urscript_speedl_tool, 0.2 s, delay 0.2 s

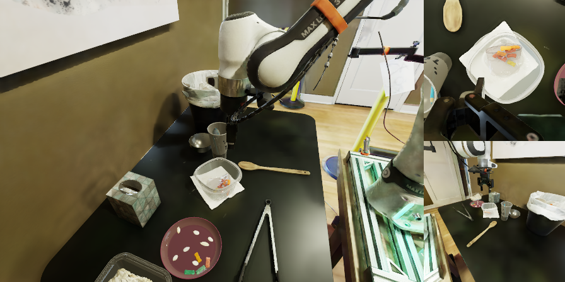R 50 397 528, -1 100 3, -13 2 -99, 84. Camera 650, -2 60 80, 100 4 0

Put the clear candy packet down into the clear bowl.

speedl(in_tool([0.000, 0.000, 0.000, -0.02, 0.00, -0.01]), a=5)
rq_move(12)
